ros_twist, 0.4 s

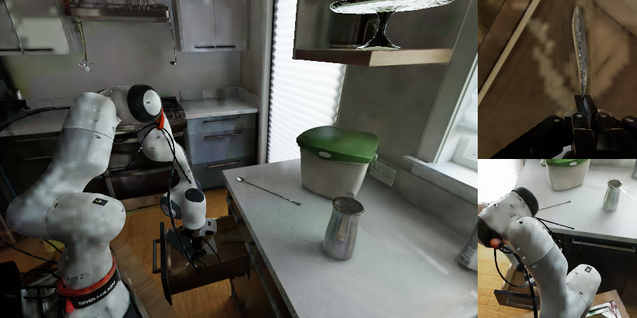R 335 82 -269, -5 12 -99, -14 98 13, 6. Camera 2 -576 546, 61 66 -44, 73 -68 -1

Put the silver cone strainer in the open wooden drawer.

twist: {linear: {x: 0.000, y: 0.000, z: -0.011}, angular: {x: 0.01, y: 0.01, z: -0.01}}
gripper: {position: 0.024}
